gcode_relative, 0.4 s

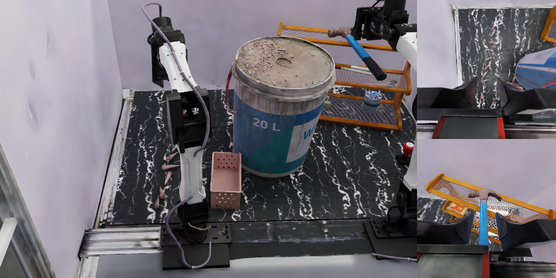R 544 -267 362, 96 11 -26, 11 -99 1, 58. L 380 367 281, 66 -1 -75, -1 -100 1, 54. Camera -738 297 997, 76 -3 -65, -4 -100 0

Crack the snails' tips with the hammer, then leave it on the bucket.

T1 G91 G1 X0.3 Y2.4 Z-39.7 A0.5 B5.4 C1.3 S57.7
T2 G91 G1 X54.4 Y-14.7 Z-41.9 A5.5 B4.0 C-5.3 S32.0
